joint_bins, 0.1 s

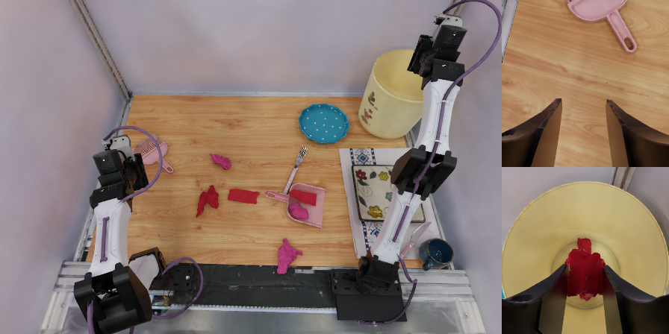R joints -16 132 149 -41 0 1, 596 -480 314, 87 -25 -43, -28 -96 0, 34. L joints 20 55 39 -24 4 3, 271 390 149, 73 19 -66, 26 -97 0, 43. Camera -166 12 966, 51 3 -86, 2 -100 -2

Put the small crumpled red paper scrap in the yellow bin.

128 128 128 128 128 128 77 128 128 128 128 128 128 120
